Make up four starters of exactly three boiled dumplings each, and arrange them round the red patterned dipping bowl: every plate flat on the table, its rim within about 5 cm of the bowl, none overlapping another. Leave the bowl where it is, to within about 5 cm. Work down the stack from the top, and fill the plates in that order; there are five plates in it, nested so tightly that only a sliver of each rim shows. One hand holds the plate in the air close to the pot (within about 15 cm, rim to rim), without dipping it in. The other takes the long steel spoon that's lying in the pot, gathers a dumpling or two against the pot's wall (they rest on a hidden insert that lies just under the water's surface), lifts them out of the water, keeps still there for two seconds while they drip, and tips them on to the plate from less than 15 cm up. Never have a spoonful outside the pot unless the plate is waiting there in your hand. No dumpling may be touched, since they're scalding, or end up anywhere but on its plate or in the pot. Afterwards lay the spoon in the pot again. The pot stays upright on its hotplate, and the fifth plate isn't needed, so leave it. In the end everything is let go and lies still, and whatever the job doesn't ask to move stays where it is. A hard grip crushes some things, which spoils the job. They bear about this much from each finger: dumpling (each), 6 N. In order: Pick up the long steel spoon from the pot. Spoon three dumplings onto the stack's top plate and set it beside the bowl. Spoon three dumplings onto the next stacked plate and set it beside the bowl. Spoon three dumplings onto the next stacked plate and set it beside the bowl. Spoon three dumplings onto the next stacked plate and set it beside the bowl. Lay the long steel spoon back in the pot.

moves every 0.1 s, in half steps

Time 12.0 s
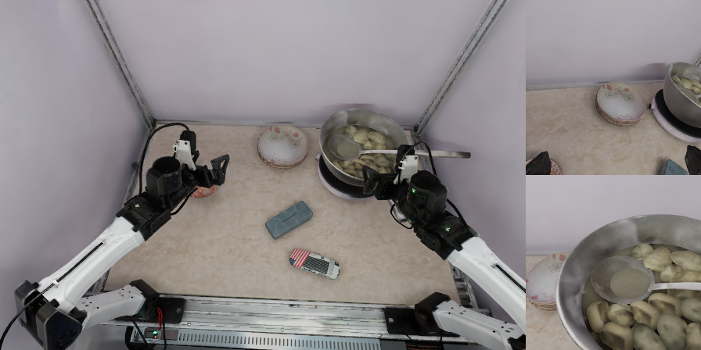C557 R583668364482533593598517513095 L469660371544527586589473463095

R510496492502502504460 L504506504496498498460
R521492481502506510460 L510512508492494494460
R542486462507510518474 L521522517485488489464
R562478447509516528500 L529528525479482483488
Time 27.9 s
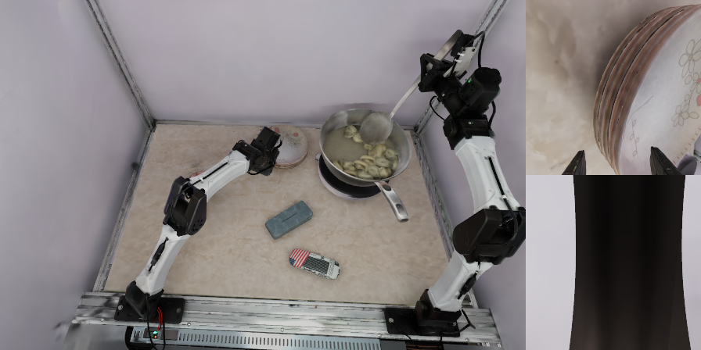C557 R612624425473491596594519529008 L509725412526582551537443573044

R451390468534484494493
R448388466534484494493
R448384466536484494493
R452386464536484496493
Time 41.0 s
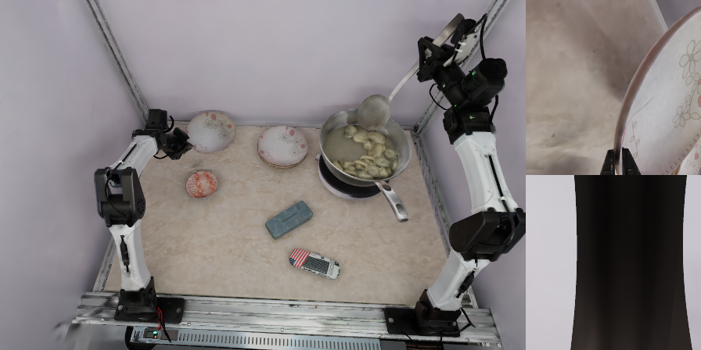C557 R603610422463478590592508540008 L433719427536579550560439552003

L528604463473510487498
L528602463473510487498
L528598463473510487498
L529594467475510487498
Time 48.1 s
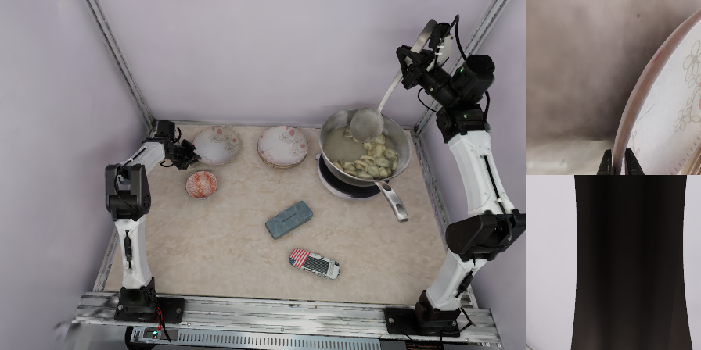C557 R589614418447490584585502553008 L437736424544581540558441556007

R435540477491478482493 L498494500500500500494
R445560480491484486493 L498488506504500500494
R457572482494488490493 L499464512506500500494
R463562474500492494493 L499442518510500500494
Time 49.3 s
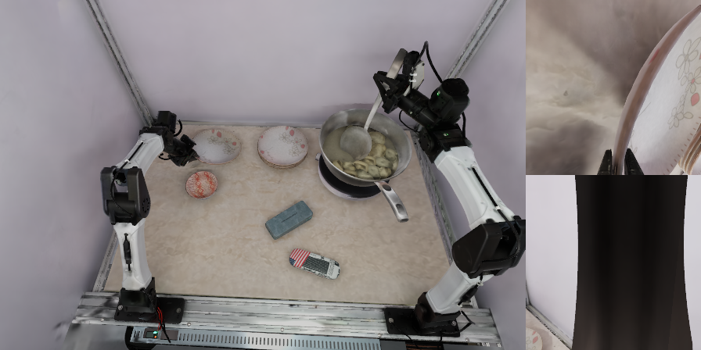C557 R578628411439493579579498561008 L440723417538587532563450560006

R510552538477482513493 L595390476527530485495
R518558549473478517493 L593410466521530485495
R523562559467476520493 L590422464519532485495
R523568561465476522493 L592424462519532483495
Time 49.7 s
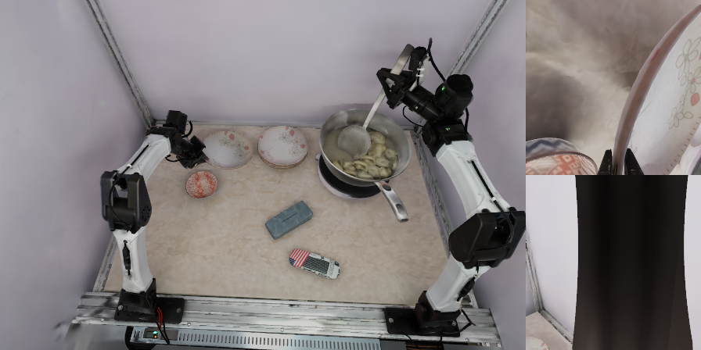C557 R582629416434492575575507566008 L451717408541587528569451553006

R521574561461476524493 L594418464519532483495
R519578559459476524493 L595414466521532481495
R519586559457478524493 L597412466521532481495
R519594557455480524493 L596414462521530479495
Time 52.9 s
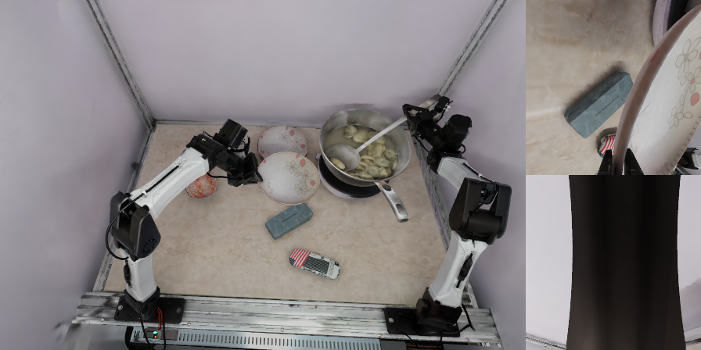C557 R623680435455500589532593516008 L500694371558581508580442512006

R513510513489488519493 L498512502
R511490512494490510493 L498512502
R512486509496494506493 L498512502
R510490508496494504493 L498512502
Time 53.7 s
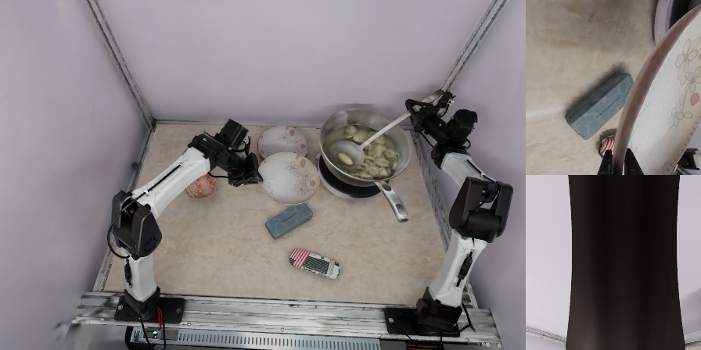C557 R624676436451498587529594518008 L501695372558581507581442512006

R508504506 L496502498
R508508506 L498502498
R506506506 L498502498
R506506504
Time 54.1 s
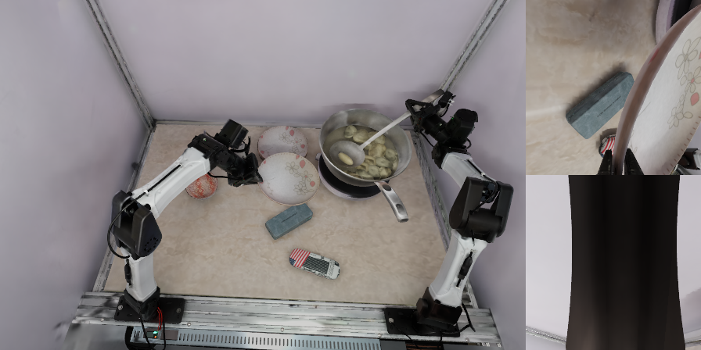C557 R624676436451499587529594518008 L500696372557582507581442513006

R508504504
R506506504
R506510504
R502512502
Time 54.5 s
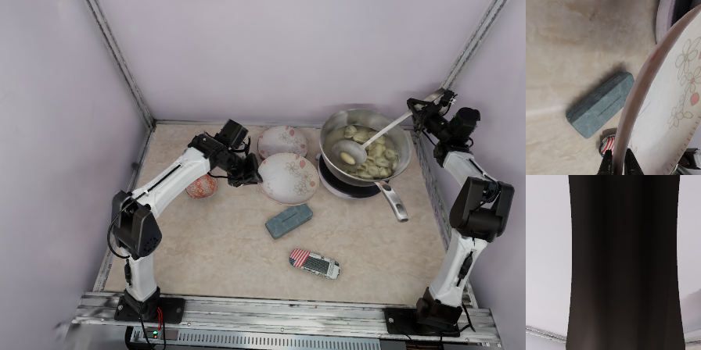C557 R625676437451499587529594518008 L500696372557582507581442513006

R498510502
R498504500
hold
R498496500
R498496500
R498496500
R498496500
R498496500
R498496500
R498496500
R498496500
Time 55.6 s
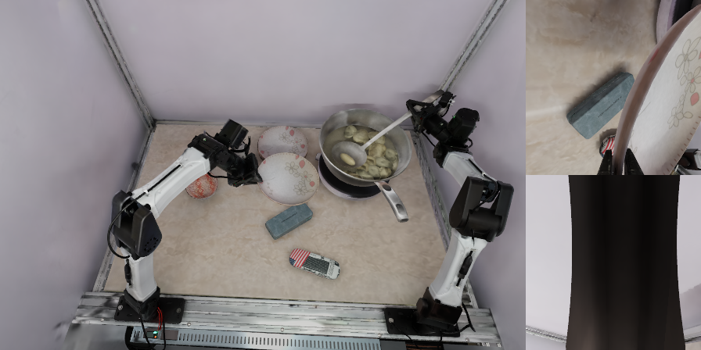C557 R625677437450500587529594516008 L500696372557582507581443513006

R498496500
hold
hold
R500496500
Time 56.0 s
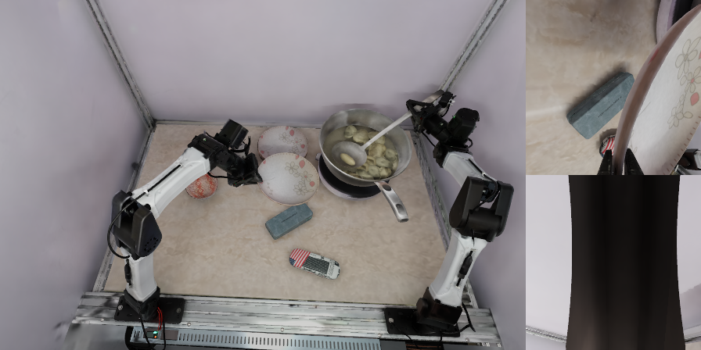C557 R625677437450500587529594516008 L500696372557582507581443513006

hold
hold
hold
hold
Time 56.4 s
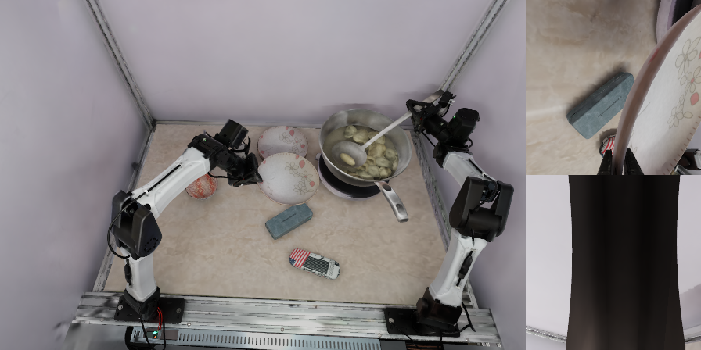C557 R625677437450500587529594516008 L500696372557582507581443513006

hold
hold
hold
hold
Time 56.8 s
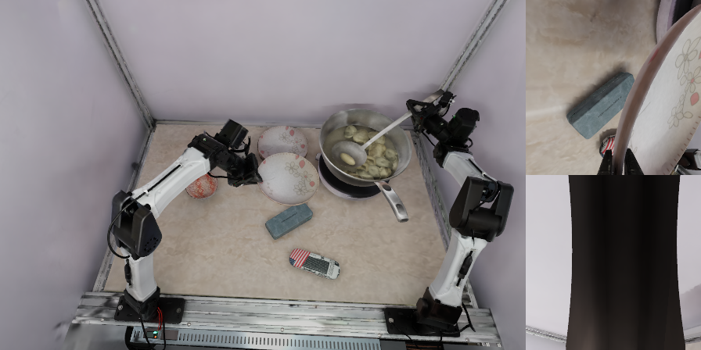C557 R625677437450500587529594516008 L500696372557582507581443513006

hold
hold
hold
hold
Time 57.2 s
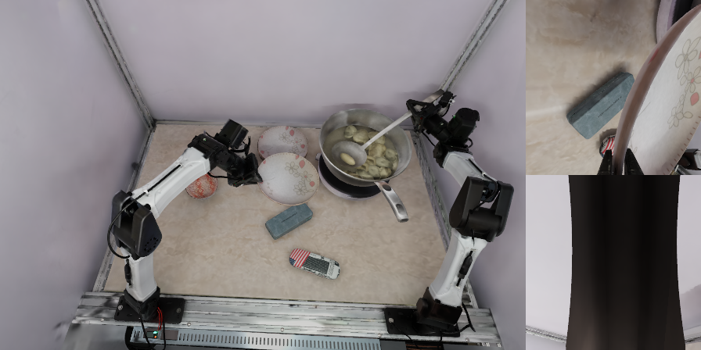C557 R625677437450500587529594516008 L500696372557582507581443513006

hold
hold
hold
hold
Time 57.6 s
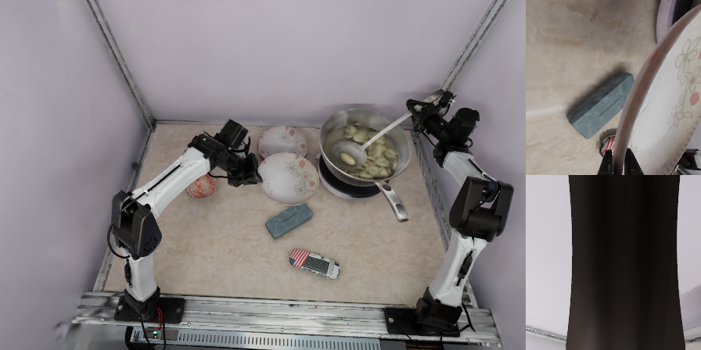C557 R625677437450500587529594517008 L500696372557582507581443513006

hold
R498488500
R496478500
R486454499500498498493
R478436497
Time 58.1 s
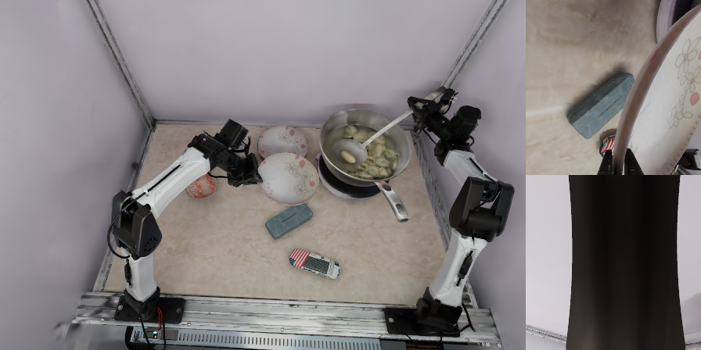C557 R625673437450499587529594518008 L500696372557582507581443513006

R452438496496494500493
R424440491496490498493
R417448488496488498493
R409450484498488498493
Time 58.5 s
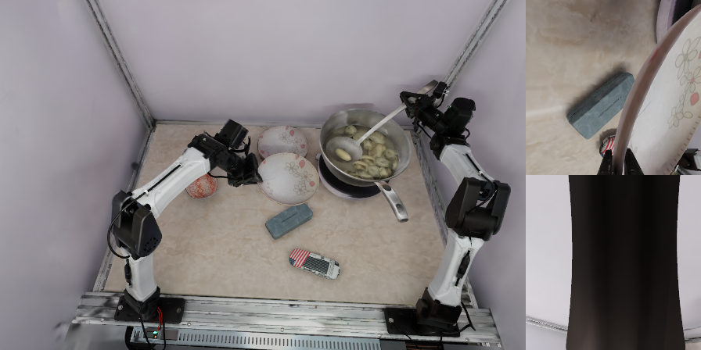C557 R616669438445500584527595518008 L500696372557582507581443513006

R413448482502490498493
R413446482504492496493
R437450483504496496493
R433450481506496494493
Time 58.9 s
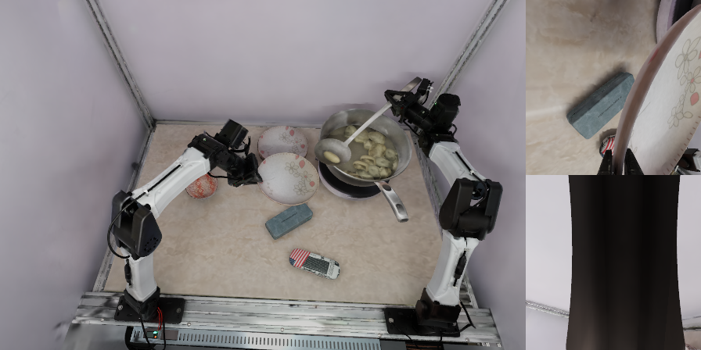C557 R603667438440501580526595519008 L500696372557582507581443513006

R431448479510496492493
R421444478512494491493
R439448479512496491493
R431446477514496491493
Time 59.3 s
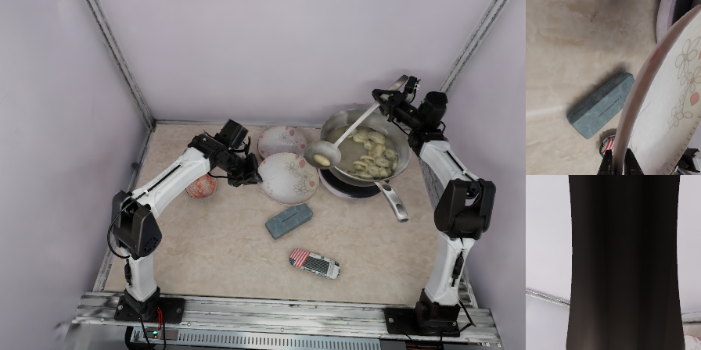C557 R591665437436500577527594522008 L500696372557582507581443513006

R431444475516496489493
R421442474518496489493
R439444477516496489493
R433440473518496489493
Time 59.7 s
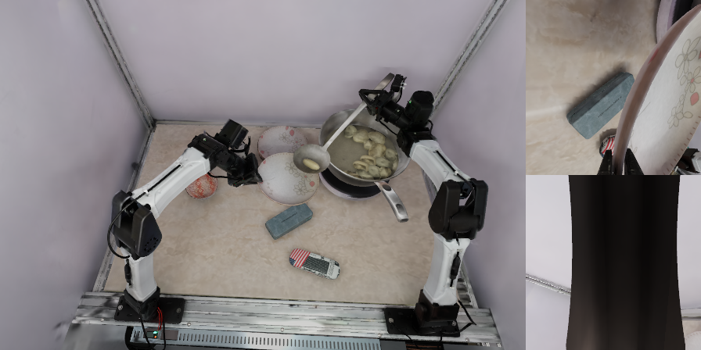C557 R580663435432499573528592527008 L500696372557582507581443513006

R433436471520496489493
R427436469520496489493
R432420459529498487493
R436404447537498484493
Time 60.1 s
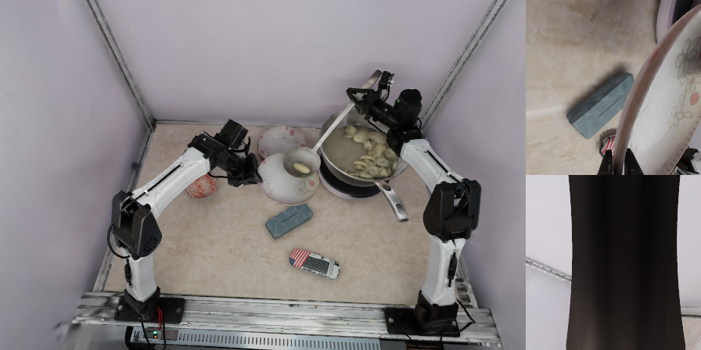C557 R568659432429497570530589534008 L500696372557582507581443513006

R459386432549500484493
R478372421559504483493
R490378412563506485493
R492388408565508485493
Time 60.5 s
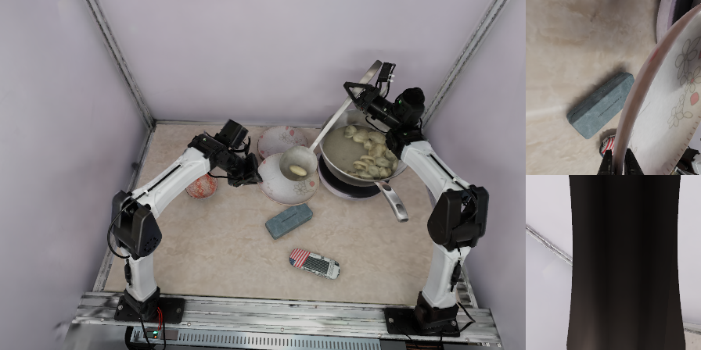C557 R563645423427486567534577554008 L500696372557582507581443513006

R486402405563506485493
R481412401563506483493
R481422399561508485493
R483428397559508485493
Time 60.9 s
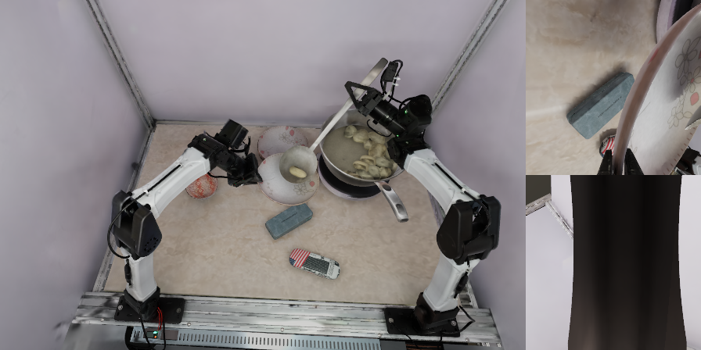C557 R560634410425474561538559572008 L500696372557582507581443513006

R488440414550508490493
R488446416548508490493
R490452414546508490493
R490466420542508490493
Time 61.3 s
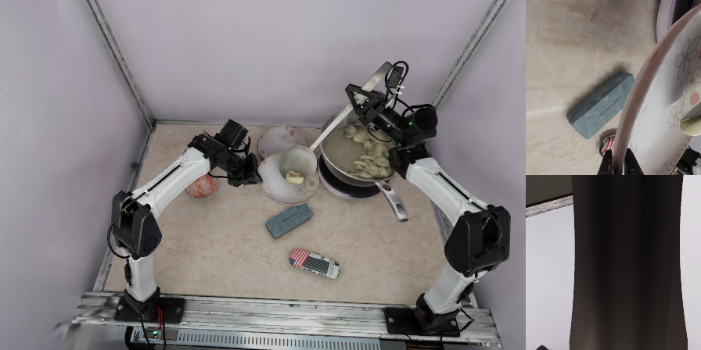C557 R557628398424466555540542582008 L500696372557582507581443513006

R486464413544508490493
R486462407546508490493
R486468409544508490493
R486470403544508490493
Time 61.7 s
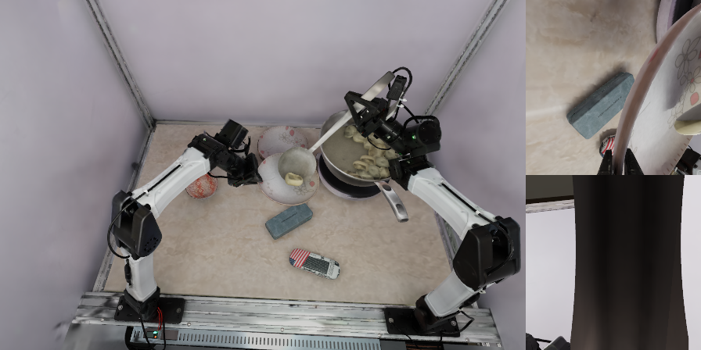C557 R554623386422460548541525588008 L500696372557582507581443513006

R485472401548508490493
R486480413542508490493
R489476426540508490493
R489472440538508490493
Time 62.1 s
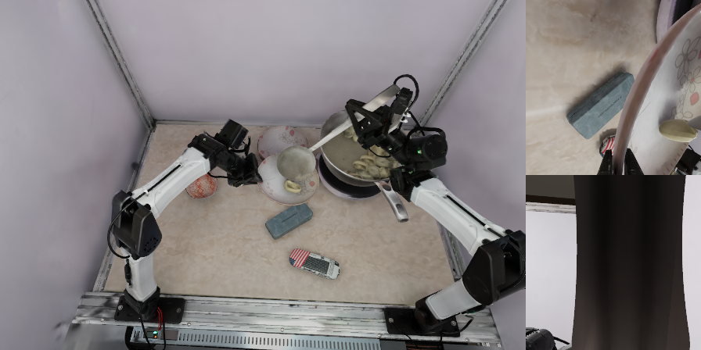C557 R551617373421453540541507591008 L500696372557582507581443513006

R505464486524512491493
R519456525512514493493
R543458556502522494493
R558472577494528492493
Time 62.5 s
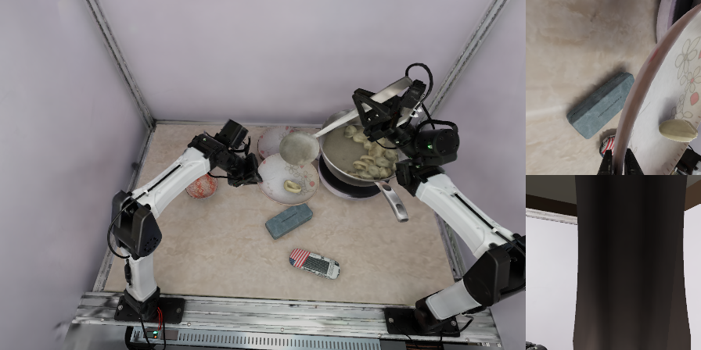C557 R554606372422449537544497590008 L500696372557582507581443513006

R558510589484530491493
R559534599475532489493
R559540601475534489493
R562534597478534491493
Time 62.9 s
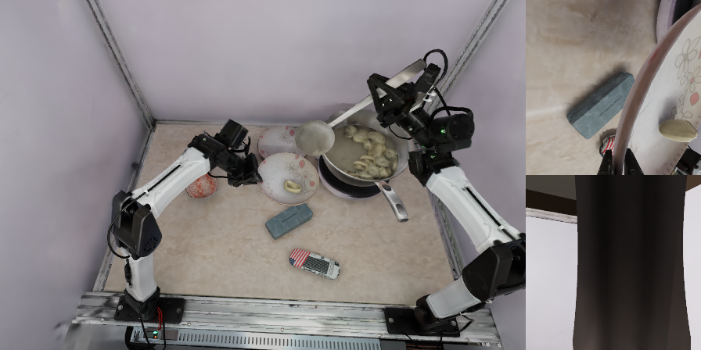C557 R563605381425454548554500584008 L500696372557582507581443513006

R572526595480538491493
R576524597480540493493
R576524595482540493493
R579526599482542493493
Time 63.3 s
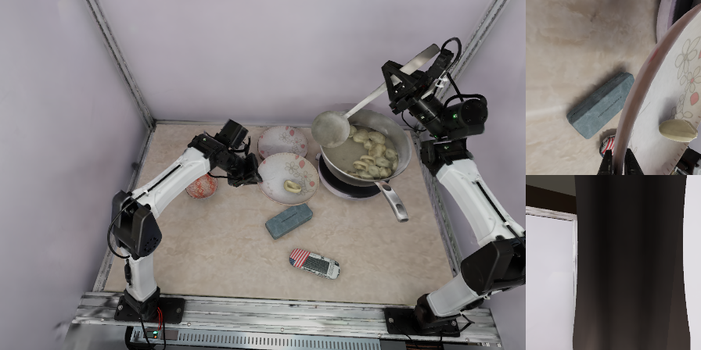C557 R572604391432459560565503576008 L500696372557582507581443513006

R581530600480542493493
R579532599480540493493
R582530596480540493493
R584532596480540491493
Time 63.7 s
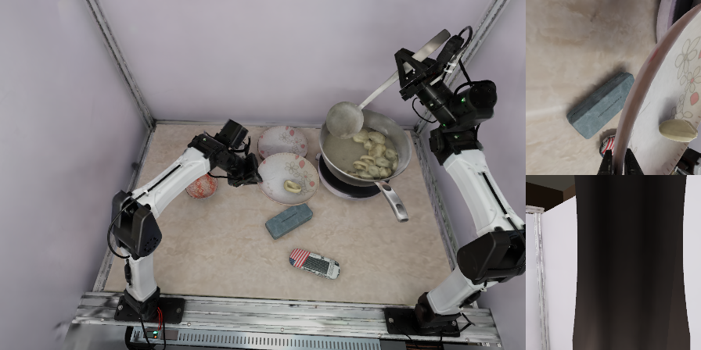C557 R582604402440463571575506566008 L500696372557582507581443513006

R584530594482540491493
R580532590482540491493
R572534581482536493493
R563536571482532493493
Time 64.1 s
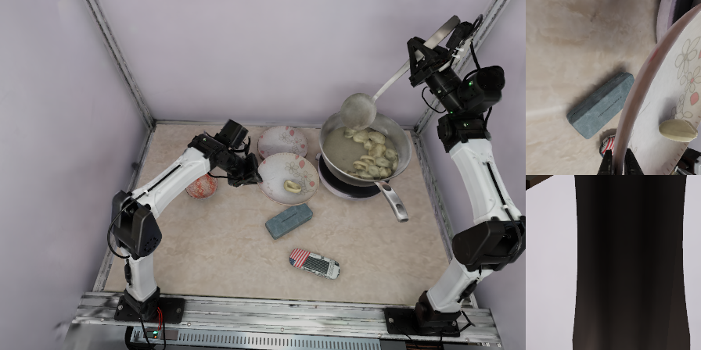C557 R592604412450468581583508555008 L500696372557582507581443513006

R555534562484528493493
R550532552488524493493
R542530542490522492493
R538530538490518492493
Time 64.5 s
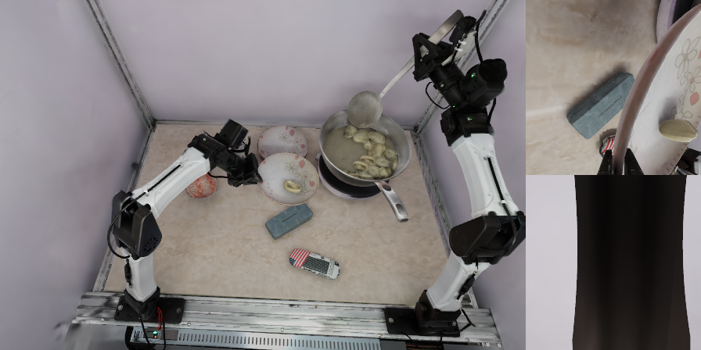C557 R596605417456472585587509548008 L500696372557582507581443513006

R536526534492518492493
R534524535494516492493
R536526532494518494493
R534524533494516494493
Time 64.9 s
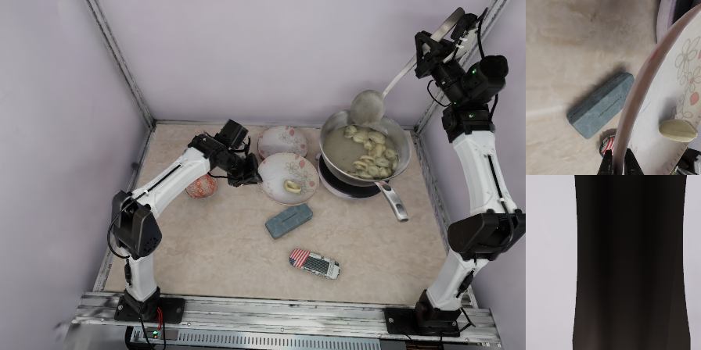C557 R599605419458473587589510546008 L500696372557582507581443513006

R531524531494516494493
R527522525494514494493
R525524521494512494493
R521522517496510494493
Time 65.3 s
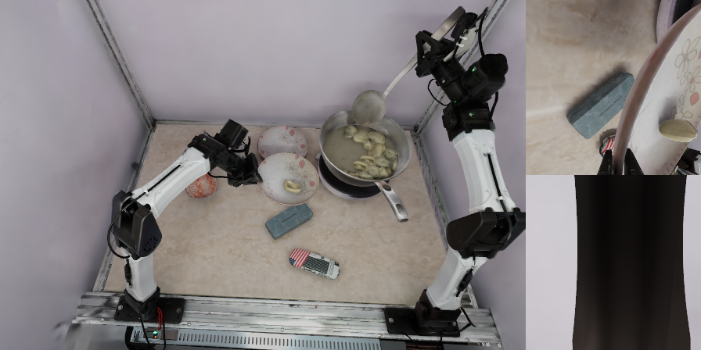C557 R600605421460475588589510544008 L500696372557582507581443513006

R521520517496510492493
R519518515498510492493
R519518515498510494493
R517520515498510494493
